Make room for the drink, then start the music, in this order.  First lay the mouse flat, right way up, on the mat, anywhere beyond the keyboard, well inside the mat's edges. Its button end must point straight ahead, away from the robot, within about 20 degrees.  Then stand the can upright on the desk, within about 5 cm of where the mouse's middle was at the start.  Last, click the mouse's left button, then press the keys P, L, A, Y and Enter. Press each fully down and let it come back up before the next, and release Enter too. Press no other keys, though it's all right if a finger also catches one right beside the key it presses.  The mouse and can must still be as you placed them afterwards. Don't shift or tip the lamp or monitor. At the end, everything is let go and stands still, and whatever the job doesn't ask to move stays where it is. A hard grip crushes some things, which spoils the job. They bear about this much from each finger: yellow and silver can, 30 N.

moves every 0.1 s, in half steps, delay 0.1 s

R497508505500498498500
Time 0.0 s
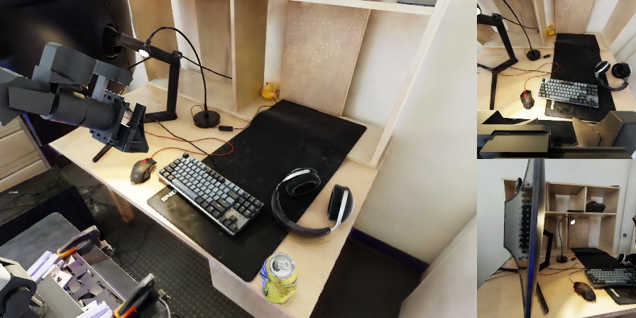C541 R438594370540567563583501445074

R494514511499496496500
R486538525497490496500
R474566534496486499500
R462606548492480502500
R452632558488474502500
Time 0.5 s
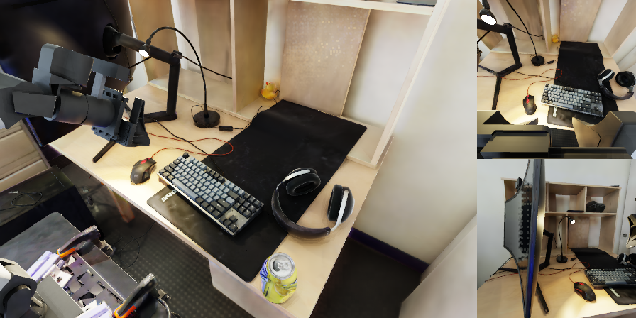C541 R437594377540560570586501450074

R442652570487470505500
R435662574485468505500
R431660574485468505500
R426656571485468505500
R426642559484470503500
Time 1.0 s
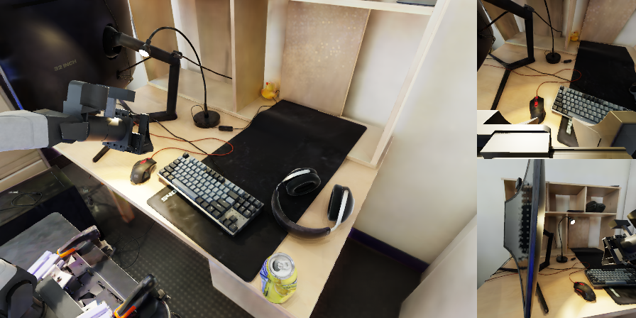C541 R428616396528557577594499466074

R430630548484472503500
R439610534486478503500
R448598524486482503500
R459578510486486503500
R466564502488488502500
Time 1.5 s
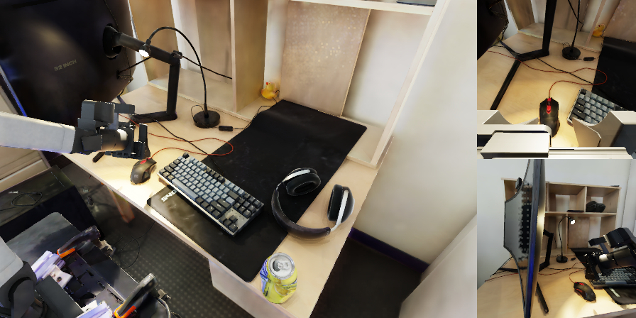C541 R418633409517559579598498480074

R477544498490492502500
R483534495493494503500
R484532493493494503500
R486530492493494503500
R486532492493494503500
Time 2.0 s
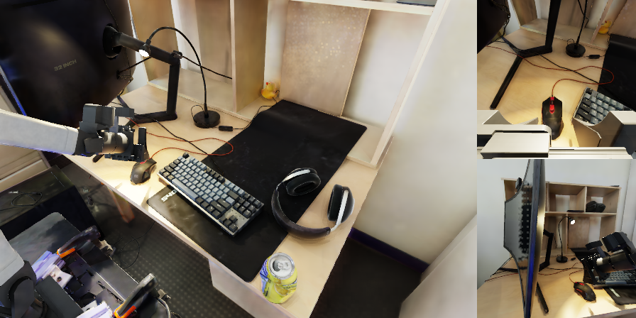C541 R416636410515560579598498482074

R486532492492494502500
R488526492492496502500
R490518492
R495512493
R497510493
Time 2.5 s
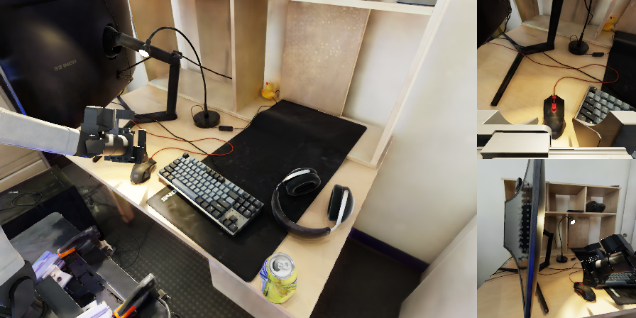C541 R414638410513562578599499484074

R498510492
R498510492
R498508492
R499506494
R500504498
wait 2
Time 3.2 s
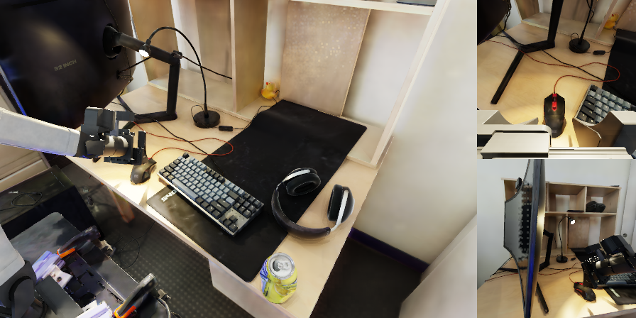C541 R414639409513563577599499485074

hold
hold
R501504506502500500500
R502508510504500499500
R503522524508500500500
R503530536512500500500
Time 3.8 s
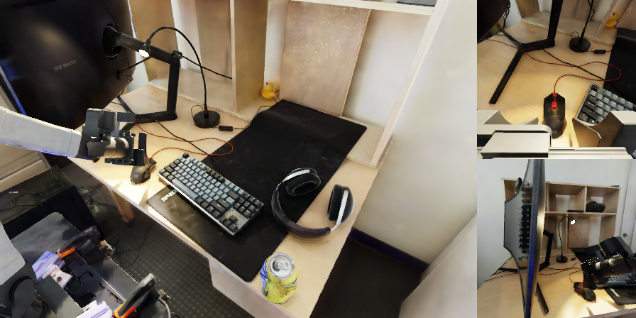C541 R414641410513562577599499485074

R502544534510498500500
R499548529506498501500
R499544516
R498536511500500502500
R497524505498500502500
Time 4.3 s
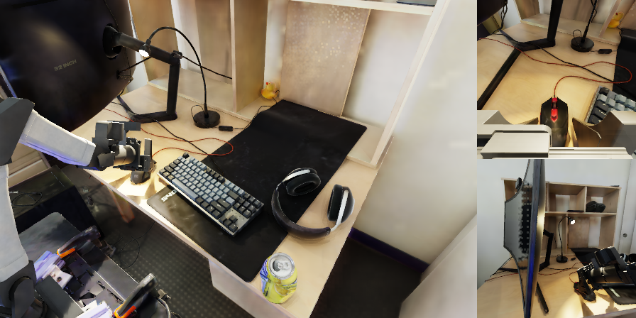C541 R415651415513559580599499485074

R497516505
R499506506
R499502506502500502500
R501500504
R501498506
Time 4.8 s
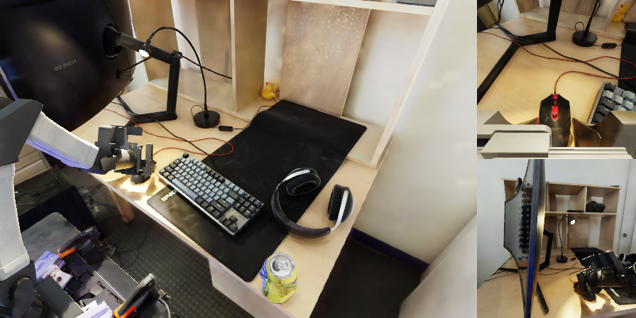C541 R414655415512561578599499486074

R501496506
R501496506
R501494506
R501494506
R501496506
R501496506
R501496506
R503494506
R503494504
R503494504
R503494504
R503496504
R503496504
R501496504
R501496504
R501496504
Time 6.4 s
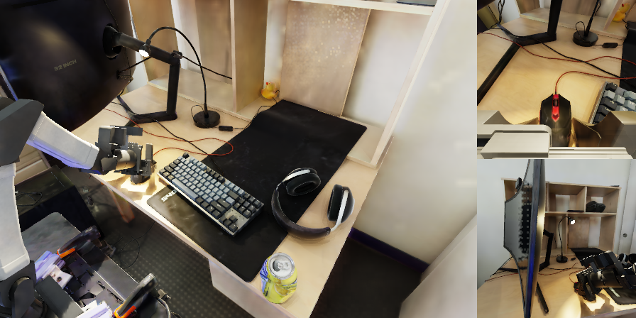C541 R414655415511560579599500486074

R503496504
R503496504
R501496504
R500496502
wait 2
R500498502500500500470
R500498502500500500470
R500498500500500500479
R500498500500500500480
R500498500500500500480
R501488504504500499490
R501476506
R502446512512500498490
R504416520520500496490
R504386520525500493490
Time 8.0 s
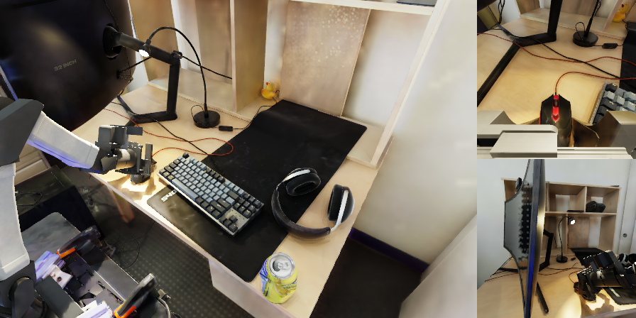C541 R414654416511560579599500486066

R504368520527500493490
R505388513522500496490
R504414509516500497490
R501444504512500498490
R498462502508500498490
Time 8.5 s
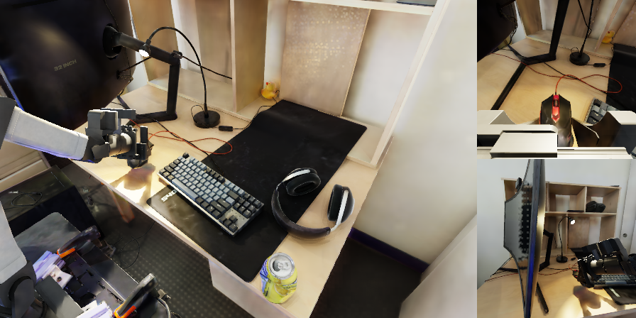C541 R415638418513551585599499486066

R500468500508500498490
R500468502508500498490
R500468500508500498490
R500468500508500498490
R500472500506500499490
R500486498
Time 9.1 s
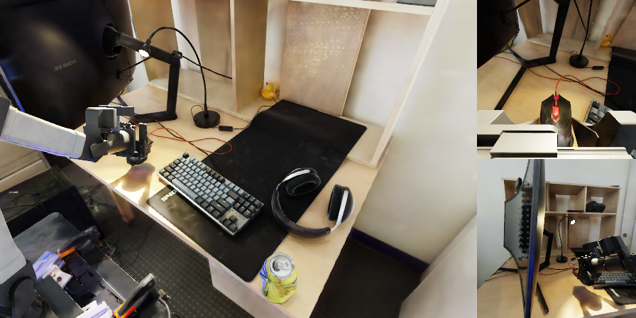C541 R415635419513549586599499486066

hold
R500506498
R499506496
R499506496
R500506498
R500506498
R500506498
R500504498
R500504498
R500504498
R500504498
R500504498
R500504498
R500504498
R498504498
R498504498
R500504498
R501504506
R502504512
R506502531
